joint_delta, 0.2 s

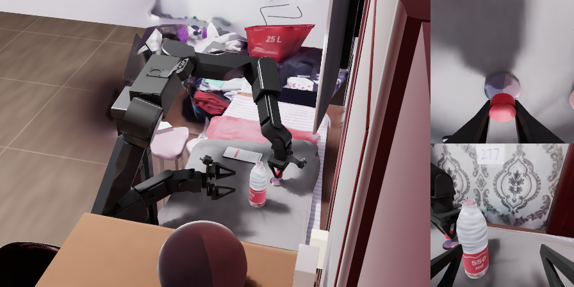R joints 18 24 42 -125 3 -37 8, 405 -116 182, 98 18 1, 18 -98 5, 94. L joints 74 -23 -107 89 102 48 -56, 552 95 68, -1 0 -100, -31 -95 1, 28. Torso joints 60. Base. Camera 664 -1577 1478, -17 78 -61, 98 22 0

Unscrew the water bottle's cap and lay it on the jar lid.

R503502499499499500500501 L500500500500500500500472
